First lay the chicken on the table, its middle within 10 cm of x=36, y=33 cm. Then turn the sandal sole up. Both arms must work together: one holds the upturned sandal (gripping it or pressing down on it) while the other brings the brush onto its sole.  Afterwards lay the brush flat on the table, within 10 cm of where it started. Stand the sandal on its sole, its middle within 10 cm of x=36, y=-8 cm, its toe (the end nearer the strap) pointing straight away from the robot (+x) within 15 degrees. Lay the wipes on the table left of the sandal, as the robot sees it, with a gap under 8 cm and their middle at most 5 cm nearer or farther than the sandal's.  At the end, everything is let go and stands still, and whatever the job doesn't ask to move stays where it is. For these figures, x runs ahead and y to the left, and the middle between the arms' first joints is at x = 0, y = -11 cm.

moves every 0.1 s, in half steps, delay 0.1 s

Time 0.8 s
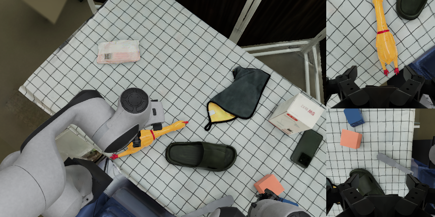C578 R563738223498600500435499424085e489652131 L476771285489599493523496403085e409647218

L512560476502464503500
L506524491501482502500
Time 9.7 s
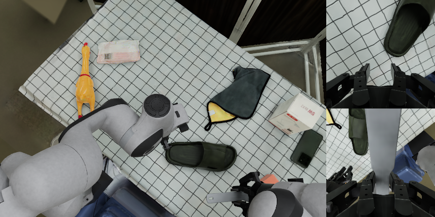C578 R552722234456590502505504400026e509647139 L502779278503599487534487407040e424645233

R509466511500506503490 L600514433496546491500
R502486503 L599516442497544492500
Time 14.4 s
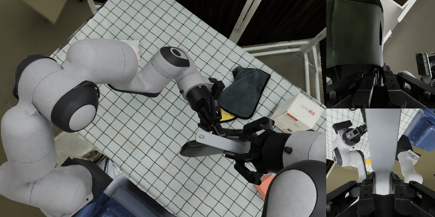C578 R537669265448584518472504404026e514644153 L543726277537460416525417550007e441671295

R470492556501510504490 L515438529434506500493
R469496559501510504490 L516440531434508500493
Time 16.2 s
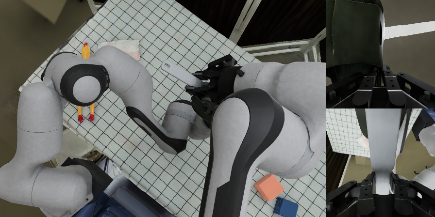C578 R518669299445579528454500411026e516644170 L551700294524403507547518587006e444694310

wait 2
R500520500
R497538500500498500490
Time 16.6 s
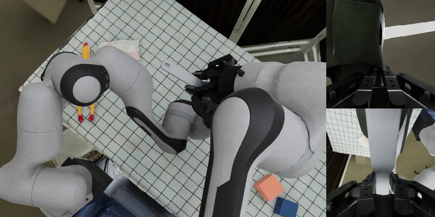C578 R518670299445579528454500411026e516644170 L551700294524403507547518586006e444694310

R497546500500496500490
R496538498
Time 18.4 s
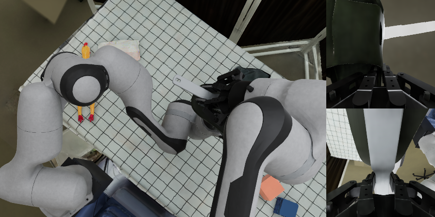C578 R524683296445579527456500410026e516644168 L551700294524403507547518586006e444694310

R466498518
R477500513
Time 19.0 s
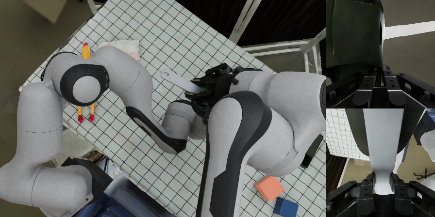C578 R520683299445579527456500410026e515644168 L551700294524403507547518586006e444694310

R551508471
R547508472
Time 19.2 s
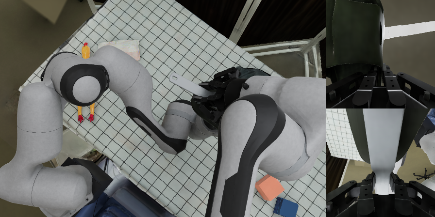C578 R525684296445579527456500410026e516644168 L551700294524403507547518586006e444694310

R534506479
R523506485
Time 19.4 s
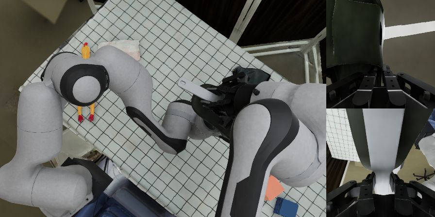C578 R529684294445579527456500410026e516644167 L551700294524403507547518586006e444694310

R508504491
R501504494
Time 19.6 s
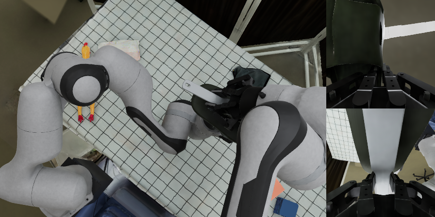C578 R531685293445579527456500410026e517644167 L551700294524403507547518586006e444694310

R499504496
R500502497
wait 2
R500468493 L496504495511500501494
R501434489500496500490 L491508492524500505494
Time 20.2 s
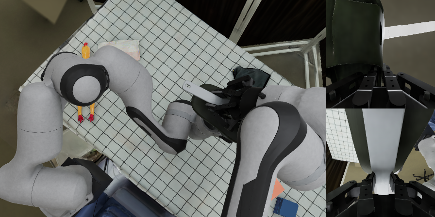C578 R532685293445579527456500410026e516644167 L551700293524403507547518587006e443693310

R507444444499488498490 L485522487546500510494
R515484401496482495490 L477530483558500513494
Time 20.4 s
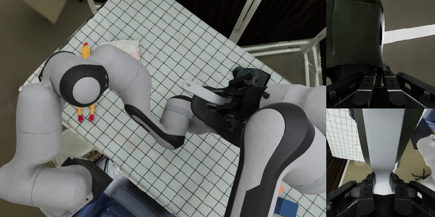C578 R531677290444579526458501409026e516644166 L550702292526404496546509588006e443691309

R518522375499480496490 L474540479564502514494
R514520373501480494490 L473544478562502515494
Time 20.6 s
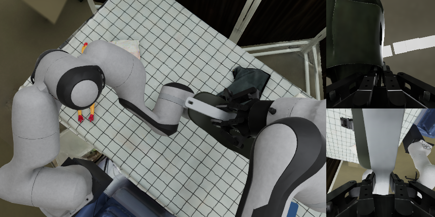C578 R533678279444580521465500406026e515644161 L548705291531409474547491588006e441686307

R512520375501478494490 L477550473562502515494
R515522378501478494490 L475550477562502515494
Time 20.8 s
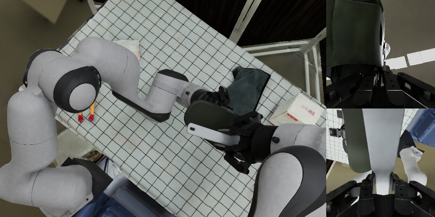C578 R535680265444581517473501404026e512644152 L545710288536419454548474584006e439681304

R515532388501480494490 L476554478563504517494
R513540395499480496490 L476558478562504518494
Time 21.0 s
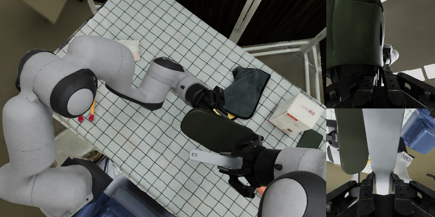C578 R536682253445582513481502402026e510645145 L543715286540434436551458575006e438675300

R508554408499480496490 L474558479562506518494
R508562418499480496490 L473560478560506519494
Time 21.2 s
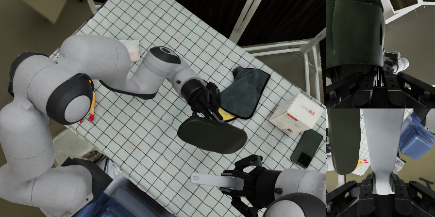C578 R537687242445583508488502401026e508647139 L540721284542453422555446563006e437670296

R505576431500482497490 L474564479561506521494
R504582439500482497490 L473564481560506519494
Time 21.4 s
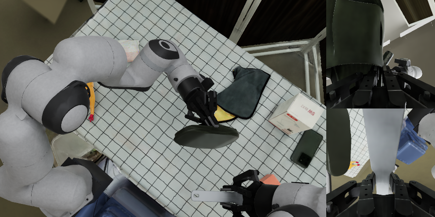C578 R538694234446584504496501400026e506648135 L538728282543475413561437548006e437664290

R505598454500484497490 L473566481560508519494
R504604462500484497490 L471568482560508522494
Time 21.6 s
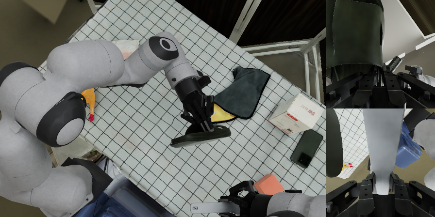C578 R538703228446584500502501400026e505649131 L535735280541498409567433532006e436659283

R499616473500484500490 L471570482560508522494
R500622477500484500490 L471570482558510523494
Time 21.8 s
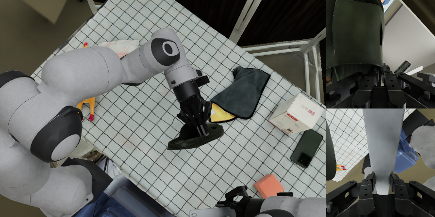C578 R538715224447585496509501400025e505650130 L532742278537522410573433514006e436655275

R499624483500484500490 L472572483558510523494
R501624484500484500490 L472572486560512522494
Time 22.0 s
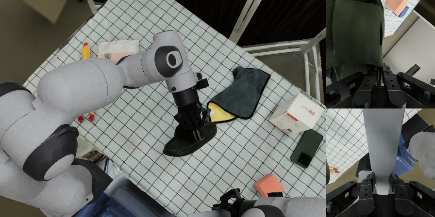C578 R538728221447585493515501401025e505650130 L529749276531544416579439497006e435651267

R499624486500484500490 L471572485561512521494
R501624484500484497490 L471574485560512519494
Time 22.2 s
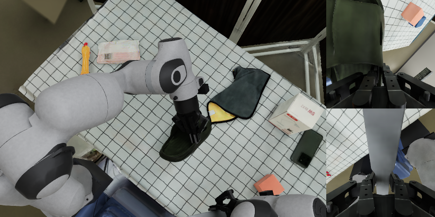C578 R538741219447584489521501402025e507649133 L527757275523564427583448480006e435649260

R501624484500484497490 L470576487561510514494
R500624487500486500490 L469578489563510510494
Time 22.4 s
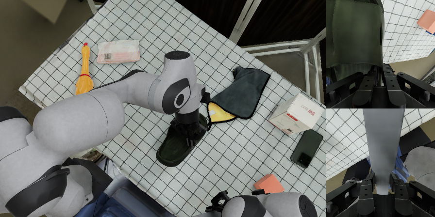C578 R537754217449585486527500404025e509647137 L524764273515580442584459465006e434647252

R501622489498488501490 L471574492566508500494
R502618493500490500490 L474570489565508493494
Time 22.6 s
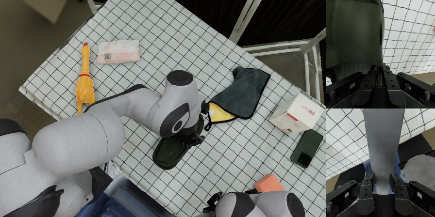C578 R537767215450585483532500405025e513645144 L522772272511591461583470454006e432646246

R501608502 L477576493553504487494
R502602503 L479580496541500488494
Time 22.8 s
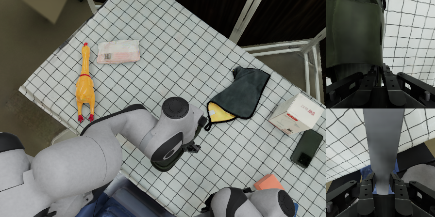C578 R537779214450585481535500406025e517644154 L519779270514597482581478445006e431645240

R504592505 L491586504521500491494
R502586506 L499588506508500497494
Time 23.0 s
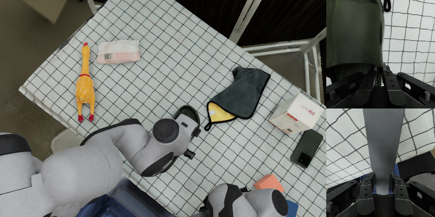C578 R537790214450585481535500406025e521645165 L517788269517598494580482443006e434646242

R500562507 L504568509
R502546506 L503546510
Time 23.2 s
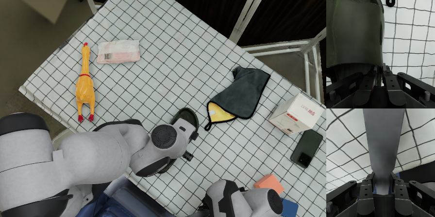C578 R537798214450585481535500407025e524646175 L517797270518598495580482442006e439648252

R502524506500500500531 L502522503502500499534
R502516506500500500531 L501514502500500500534
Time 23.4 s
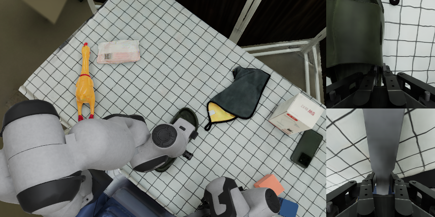C578 R537802214450585481536500407025e525647180 L517801270518598495580482442007e443651257

R501508504500500500531 L499508506500498500531
R501504504500500500522 L499504506501500502522
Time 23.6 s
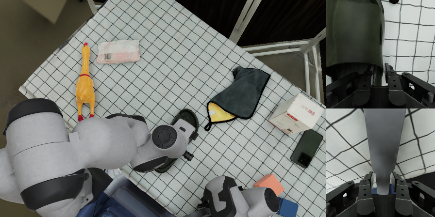C578 R537803214450585481536500407038e526648182 L518802270518598495580482443022e444651258

R502502503500500500514 L500500500500500500514
R501502504500500500506 L497500500500500500505
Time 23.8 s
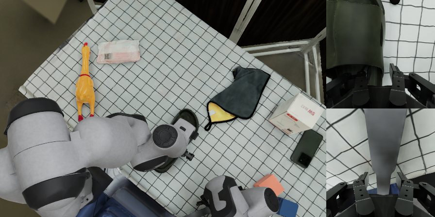C578 R537803214450585481536500407053e526648183 L518802270518598495580482442037e445651258

L495500504
L495502504
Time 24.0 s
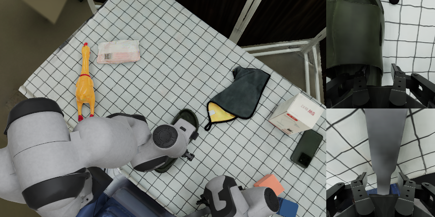C578 R537803214450585481536500407056e526648183 L518802270518598495580482443040e444651258

L498500501
hold
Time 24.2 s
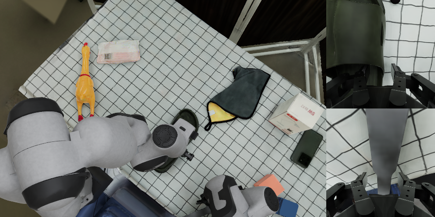C578 R537804215450585481536500407056e526648183 L518802270518598495580482443040e444651258

hold
hold
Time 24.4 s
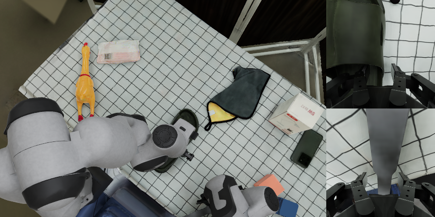C578 R537804215450585481536500407056e526648183 L518802270518598495580482442040e444651258

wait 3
R512480503 L496476501
R523460507 L490452503
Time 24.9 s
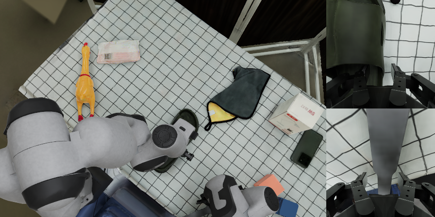C578 R537803215451585481536500407056e526648183 L518802270518598495580482442040e443651257

R544422514 L477420515501506502500
R555404516 L470408520501512502500
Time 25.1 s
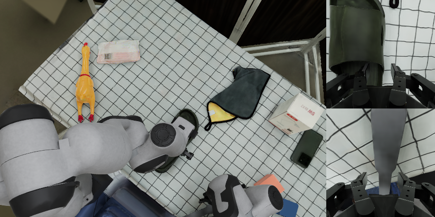C578 R540799216451585481536500407056e525647179 L516796272519598496579483442040e439648251

R566398517 L462430552504532502500
R569402518 L452460579507548502500
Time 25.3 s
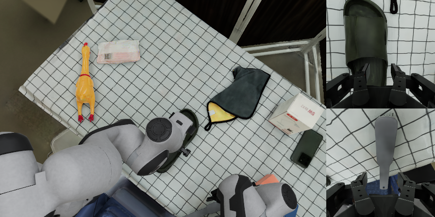C578 R547788219451585482536501407056e524646171 L513786275518598497575484436040e432645239

R571414517497500500529 L441490611507556502500
R573418517498500501529 L442492612507562502500
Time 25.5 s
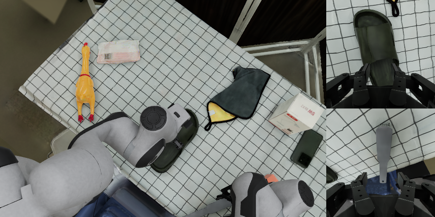C578 R554779221451585482536500407057e524645168 L507783285516599497561488422040e429645235

R557442509498500501526 L449488605507562502540
R541460504498500501518 L447490606508562504540
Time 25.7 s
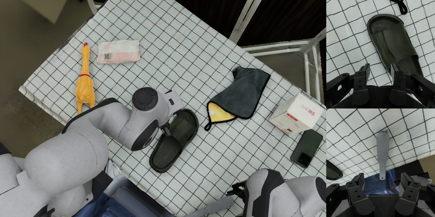C578 R561771223450585482535501406072e524645167 L501782296514599497541491409042e428645238

R516486498497500500509 L444494611507562502537
R505496496 L445496610507562502528
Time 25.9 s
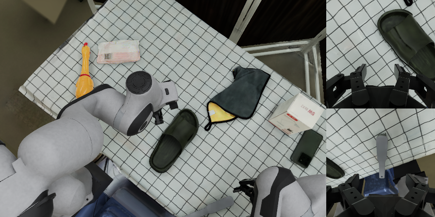C578 R564768224450585481535500407085e524645167 L495781308513599497519495402056e428645243

R501500494 L447496609507560502519
R502500496 L447498609505562504510
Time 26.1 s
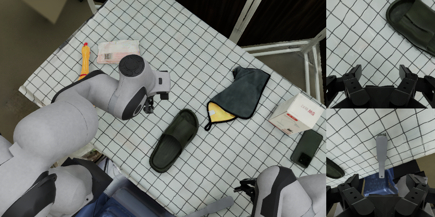C578 R564767224450585481536500407085e524645168 L489780319511599498496498400074e427645248

R502500496 L444502608504562505500
L445506613505562504500
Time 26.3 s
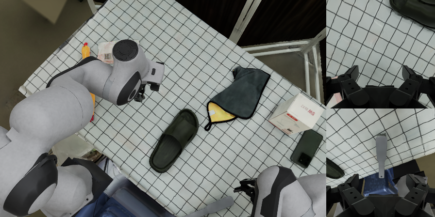C578 R564767224450585481535500407085e524645168 L483780331509600498473500404080e427646254

L445510610505562504500
L447510609502562503500
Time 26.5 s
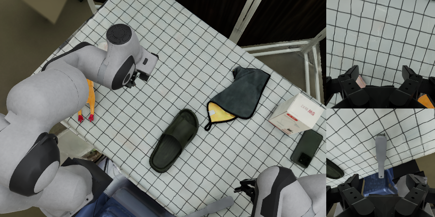C578 R564768224450585481535500406085e525645168 L477780342507600499451502413079e426648262

L447512609502562503500
L445512613502562503500
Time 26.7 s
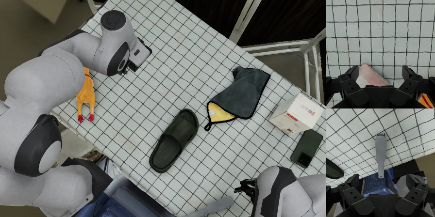C578 R564768224450585481535500406085e525645168 L471781354506600499432503427079e426650269

L445518610501562504500
L447518611501562504500
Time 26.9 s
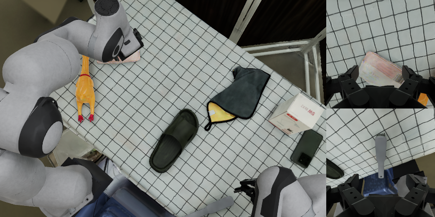C578 R564768224450585481535500406085e525645168 L465783365504600499417503445079e424653277

L449518607501558504500
L449518602501556504500
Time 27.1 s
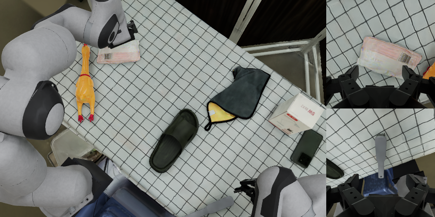C578 R564768224450585481535500406085e525645168 L459785377502600499406502465079e423657284

L464514575500542503500
L476510554500528503500
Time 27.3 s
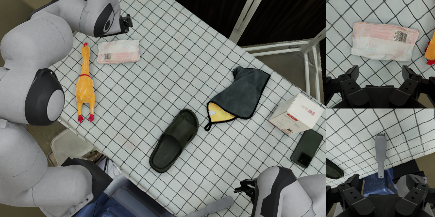C578 R564767224450585481535500406085e524645168 L454786386500600500401500484079e421662290

L493504520500514500500
L499500506
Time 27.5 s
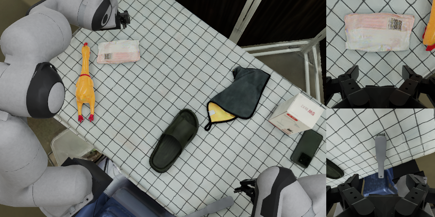C578 R564767224450585481535500406085e524645168 L452787391500600500400500492079e421664293

hold
hold
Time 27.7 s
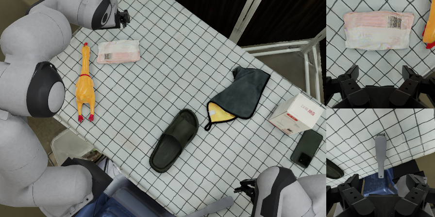C578 R564767224450585481535500406085e524645168 L452787391500600500400500493079e420664294

hold
hold
hold
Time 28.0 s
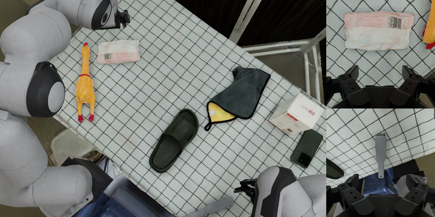C578 R564767224450585481535500406085e524645168 L452787391500600500400500493079e420664294

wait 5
L502520499
L500540497
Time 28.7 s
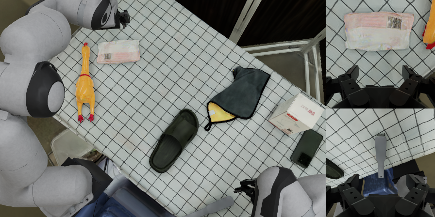C578 R564767224450585481535500406085e524645168 L452787391500600500400500493079e420665294

L500568500
L498580504
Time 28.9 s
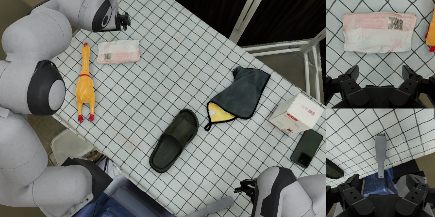C578 R564767224450585481535500406085e524645168 L452792390501600499400501493079e420666296

L499570506
L501556504
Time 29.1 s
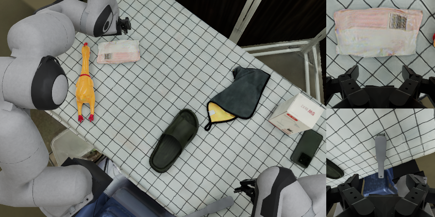C578 R564767224450585481535500406085e524645168 L452801390501600499400501493079e421670299

L499536506
L498530504
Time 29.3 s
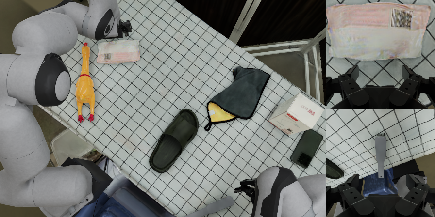C578 R564767224450585481535500406085e524645168 L452806390501600499400501493079e421673302

L500518493
L501508482
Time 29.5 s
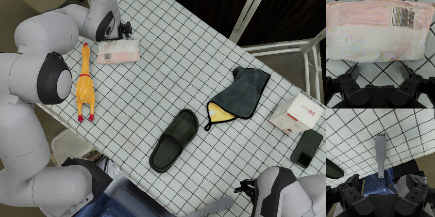C578 R564767224450585481535500406085e524645168 L452809390501600499400501493079e421674303

L502500466501498502500
L500498457501494502500
